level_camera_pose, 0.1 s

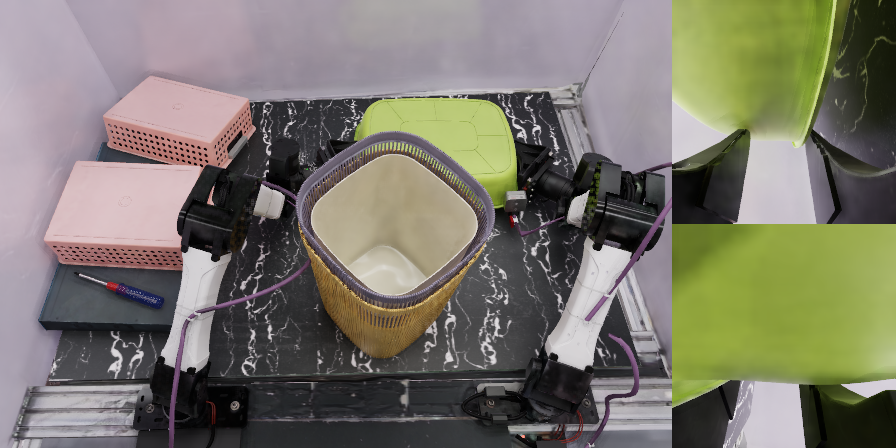R 374 902 726, -73 16 67, -14 -99 8, 43. L 17 894 729, 93 14 35, -14 99 -3, 43. Camera 952, -2 85 52, 100 3 0
R594726431427516567486401508043 L504723432593514535486599497043

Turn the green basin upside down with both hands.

R592722435431530566490406532083 L506723433592520534483598490083
